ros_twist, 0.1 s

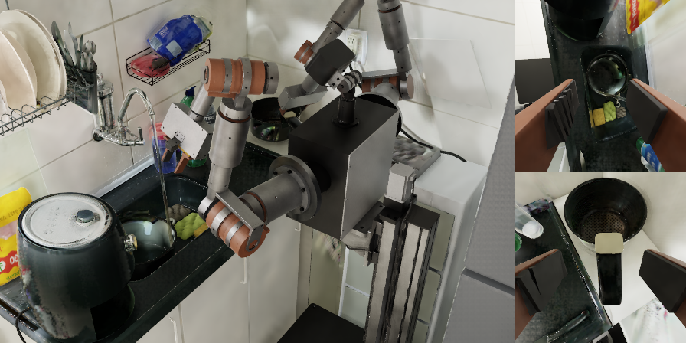R 303 -289 178, 53 -29 -80, -48 -88 -1, 71. L 289 325 287, 28 38 -88, 96 -15 24, 45. Camera -672 1269 1168, 48 -67 -56, -81 -59 0

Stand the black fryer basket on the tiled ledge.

finished: true
